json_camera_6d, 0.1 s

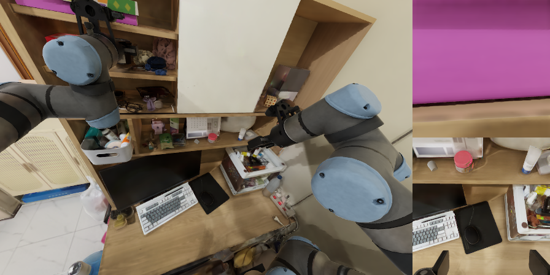R 203 39 534, -29 36 89, 94 -7 34, 87. L -310 -331 476, -21 -63 75, 97 -2 26, 73. Camera 971, 15 -78 -61
{"right": {"position": [0.203, 0.039, 0.534], "rotation": [-0.183, -0.930, 0.318, 0.938, -0.069, 0.339], "gripper": 0.087}, "left": {"position": [-0.310, -0.331, 0.476], "rotation": [0.148, -0.778, -0.611, 0.966, -0.017, 0.257], "gripper": 0.073}}

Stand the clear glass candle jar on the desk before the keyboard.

{"right": {"position": [0.203, 0.039, 0.534], "rotation": [-0.183, -0.930, 0.318, 0.938, -0.069, 0.339], "gripper": 0.087}, "left": {"position": [-0.306, -0.324, 0.468], "rotation": [0.149, -0.776, -0.612, 0.963, -0.028, 0.270], "gripper": 0.032}}
